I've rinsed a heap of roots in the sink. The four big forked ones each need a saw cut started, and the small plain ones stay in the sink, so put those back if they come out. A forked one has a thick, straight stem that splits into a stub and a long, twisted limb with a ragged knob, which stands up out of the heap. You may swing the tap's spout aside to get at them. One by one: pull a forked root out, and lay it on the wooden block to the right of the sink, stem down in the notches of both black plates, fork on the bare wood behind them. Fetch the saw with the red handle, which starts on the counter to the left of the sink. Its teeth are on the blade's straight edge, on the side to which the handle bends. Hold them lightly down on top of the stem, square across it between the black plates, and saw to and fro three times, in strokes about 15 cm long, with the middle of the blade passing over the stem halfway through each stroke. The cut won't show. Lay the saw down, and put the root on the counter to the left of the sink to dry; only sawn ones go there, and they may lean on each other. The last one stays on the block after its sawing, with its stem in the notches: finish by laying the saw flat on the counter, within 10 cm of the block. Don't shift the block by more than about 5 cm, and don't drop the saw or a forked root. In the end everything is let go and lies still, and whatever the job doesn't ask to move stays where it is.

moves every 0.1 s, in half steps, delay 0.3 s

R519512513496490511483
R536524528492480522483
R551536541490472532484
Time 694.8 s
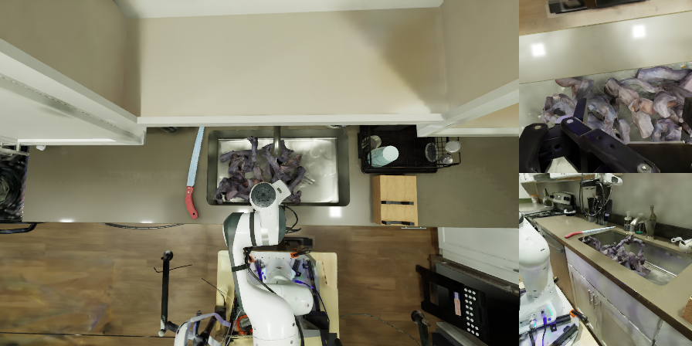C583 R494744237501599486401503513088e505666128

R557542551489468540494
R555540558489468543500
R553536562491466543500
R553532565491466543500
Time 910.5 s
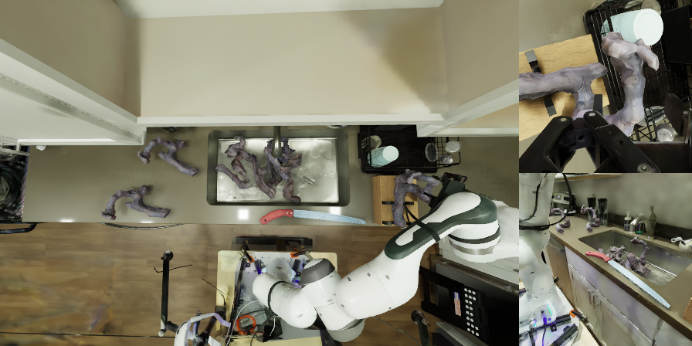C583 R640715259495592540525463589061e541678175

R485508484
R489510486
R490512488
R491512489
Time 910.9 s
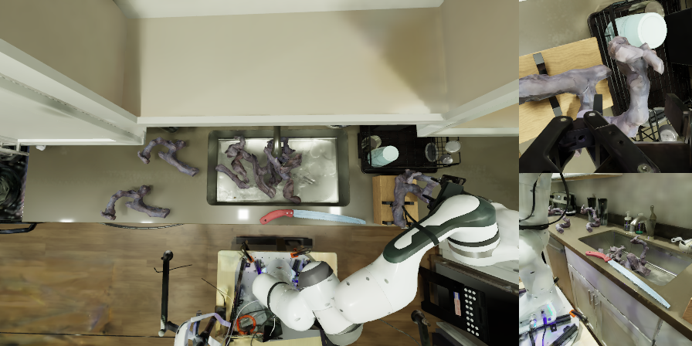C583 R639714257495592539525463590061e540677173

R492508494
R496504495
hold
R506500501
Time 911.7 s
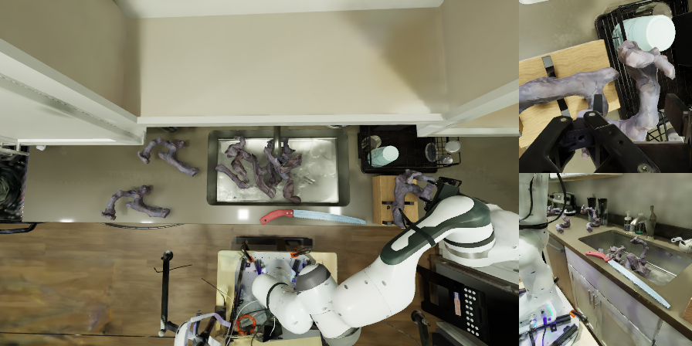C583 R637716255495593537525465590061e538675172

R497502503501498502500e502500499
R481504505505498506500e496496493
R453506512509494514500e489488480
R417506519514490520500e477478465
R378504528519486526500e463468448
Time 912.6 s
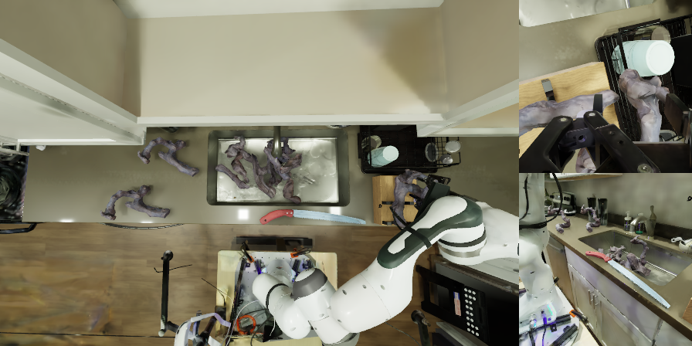C583 R626718258486591540523464590061e534673168

R215518503511474530500e377462404
R295516492506484521500e404474426
R293534478500486516500e392482431
R286558463495486512500e380490435
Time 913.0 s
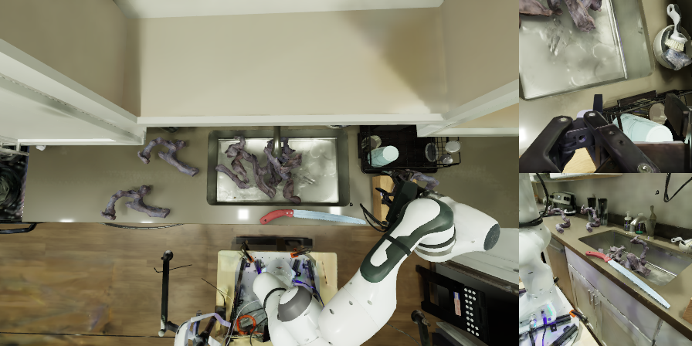C583 R593719264466583543518461590061e524668159

R262592449488486510500e358500437
R260624430481488505500e340510440
R286650409476492499500e332522449
R325668390469498494500e332534459
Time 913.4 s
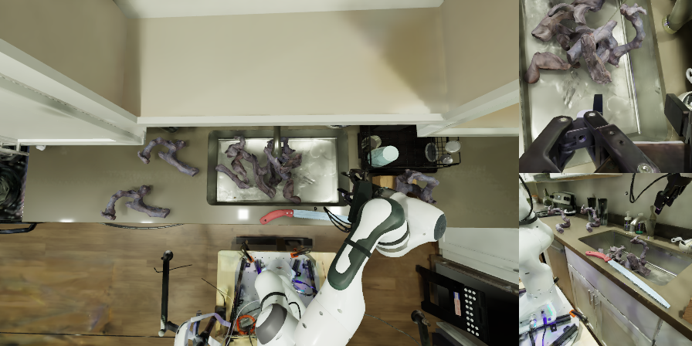C583 R559725262454581536510464593061e509665149

R370676379468506490500e337544471
R410672377470510488500e348552482
R443656383471514487500e364554492
R470630398476514486500e383552500
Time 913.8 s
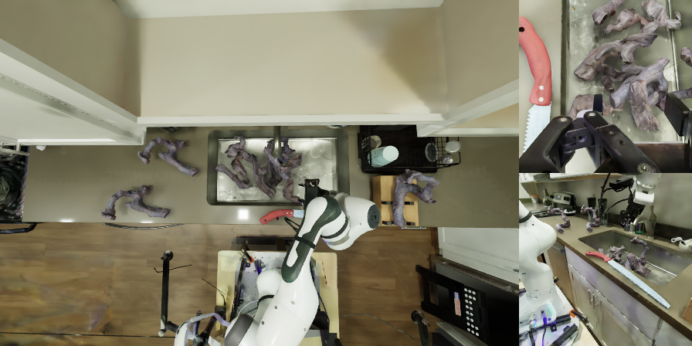C583 R524747250451585518502480598061e489667142

R487598420483514488500e406546505
R496562451491512492500e433536506
R502528480497508497500e457524507
R501506502
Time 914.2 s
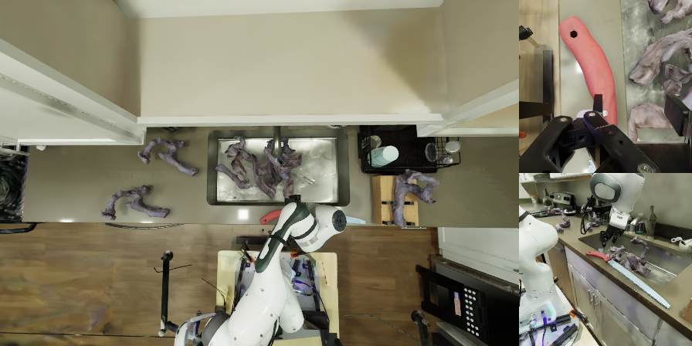C583 R514772231456590504504497600061e472672140

R501494514
R498492520505502503500
R498492520505502503500
R495492519505502503500
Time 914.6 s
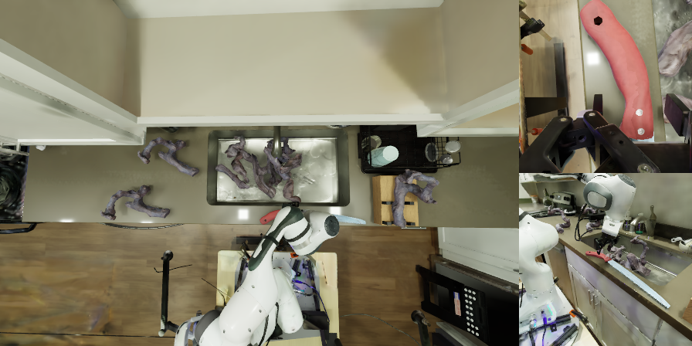C583 R514779224460592501507502600061e466676139

R498492517
R499492511
R499492508
R497492505
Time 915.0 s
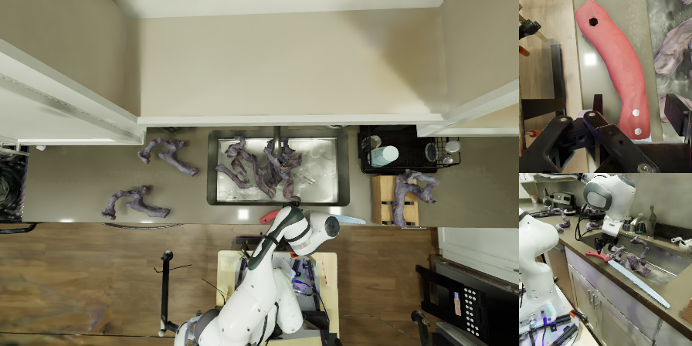C583 R514779226460592503509501600061e465676140

R497494503
R496496501
hold
hold
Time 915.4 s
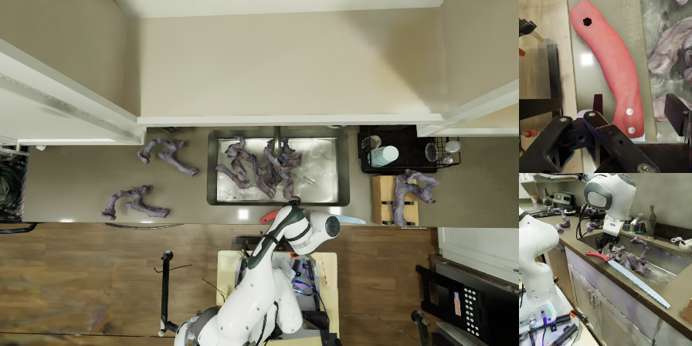C583 R514778227460592504509499600061e464677141

hold
hold
hold
R500520500
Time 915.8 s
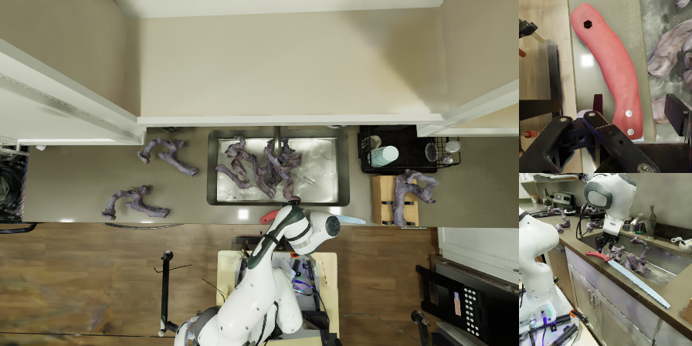C583 R514777227459591504508499600061e464677141

R500534500
R500544500
R506546501
R507544499
R507540499
R507536499
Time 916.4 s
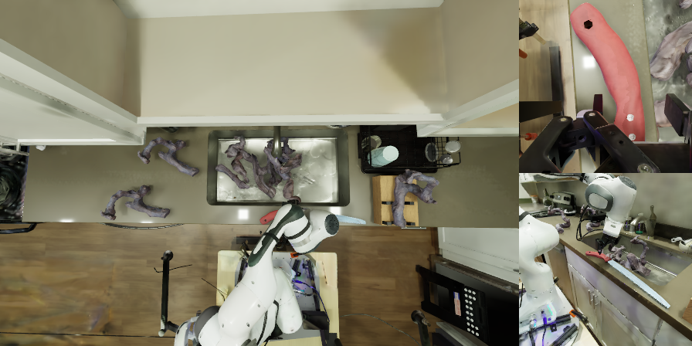C583 R513780227458591503508500600061e465676142

R506534498
R506534498
R506532498
R507526496
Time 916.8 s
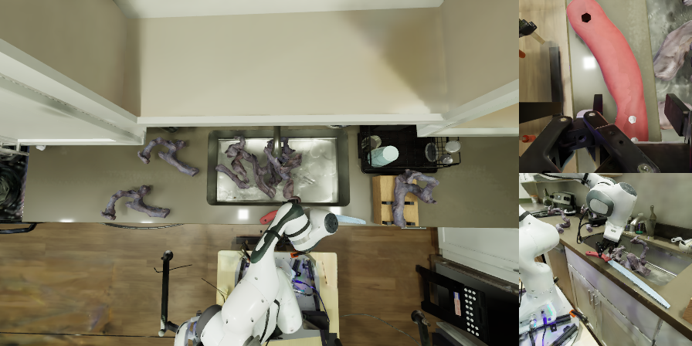C583 R513784227458591503508501600061e467675144

R507520496
R509516498
R509516498
R509514498
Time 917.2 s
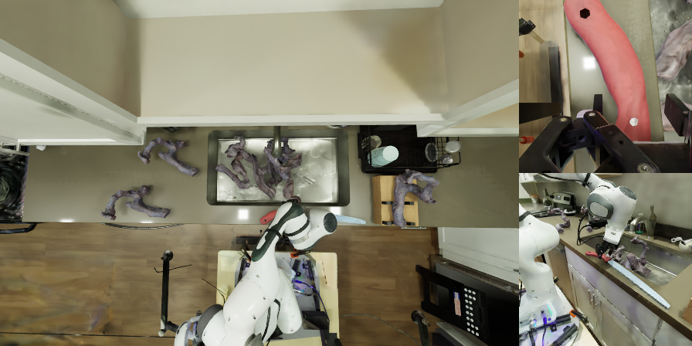C583 R513787227458591503507501600061e468674145

R505512496
R502508496
R499504498
hold
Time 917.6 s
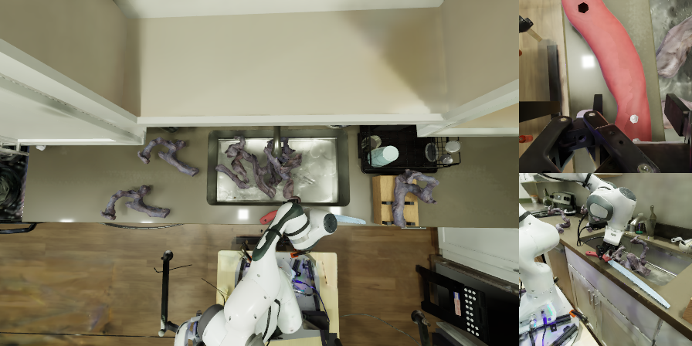C583 R513788227458591503508500600061e469674145

hold
hold
R497498500500500500460
R500498500500502500460
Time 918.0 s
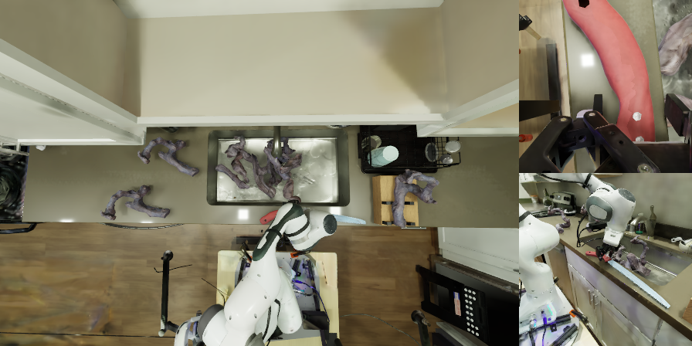C583 R514789227459591504509500600061e469674145

R502498499500502500460
R502498499500502500460
R502498499498502501461
R502498499498502501471
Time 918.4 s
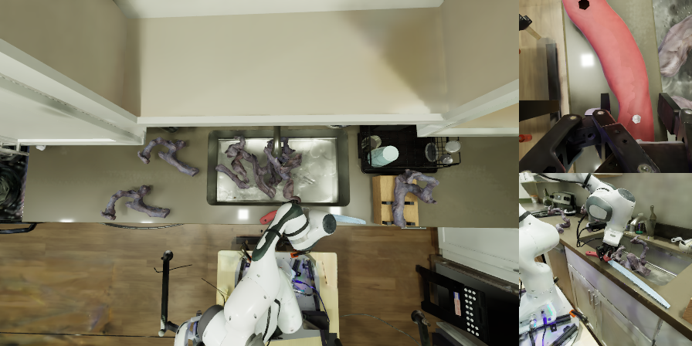C583 R513789227459591504508499600044e469674145

R502498499498502501471
R502498499498502501471
hold
hold
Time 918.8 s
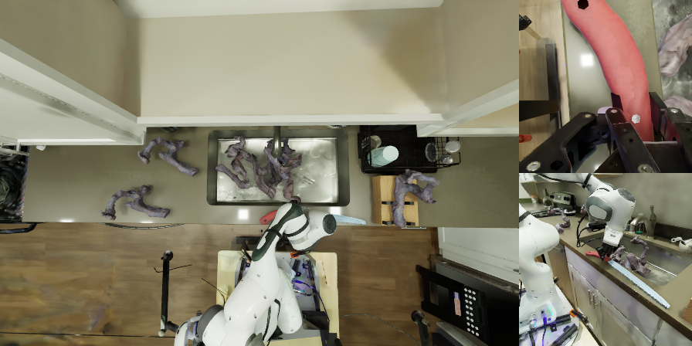C583 R514789227459591504508499600030e469674145

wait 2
R500450500510498500490
R501400502522498498490
R501356502533496496490
R500330500541494493490
R499322498544492490490
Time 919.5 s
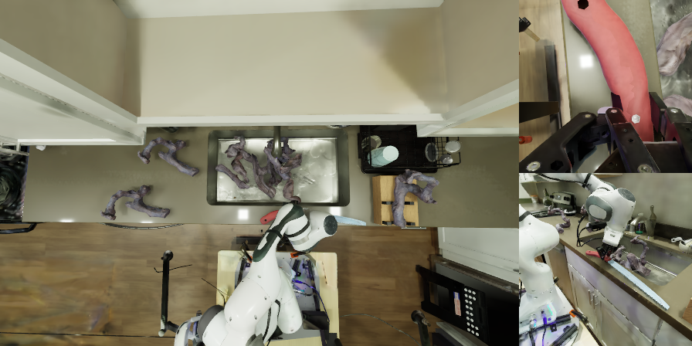C583 R514787227458591506510498599030e468675143

R500322497545492489490
R515338496548490489490
R530352496552490488490
R553388495554490490490
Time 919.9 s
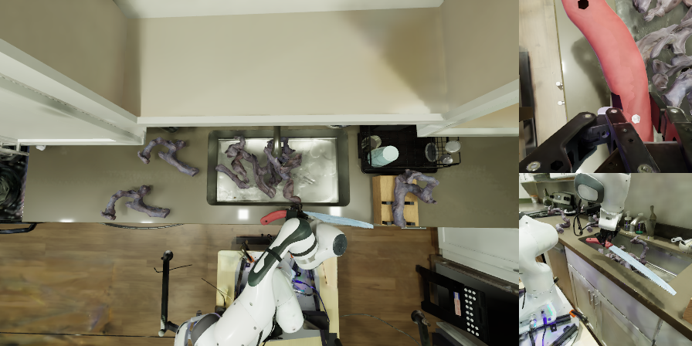C583 R515764228458588523512480597030e460681131

R568416498553490493490
R578452501553492495490
R589476505553494495490
R599494507552494494490
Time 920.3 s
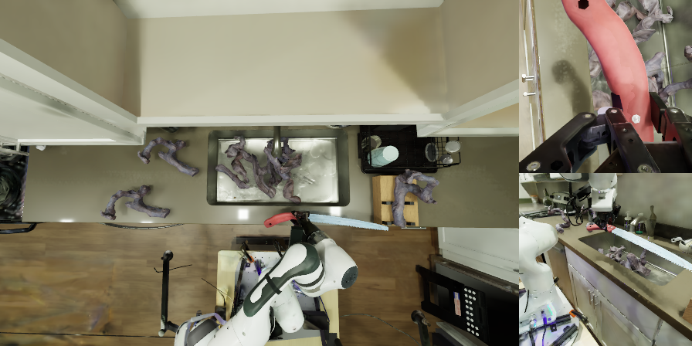C583 R521744228461581544509456589030e454688123

R603502509550494495490
R604502510552494494490
R605502512555496494490e583434538
R598500513557496494490e592434536
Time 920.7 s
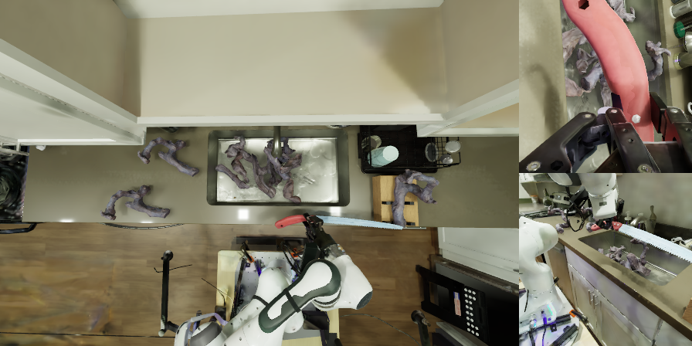C583 R533740227461568562506435576030e458685122

R593502509559496493490
R580502509559496493490
R567502510561496492490
R552500509561496492490
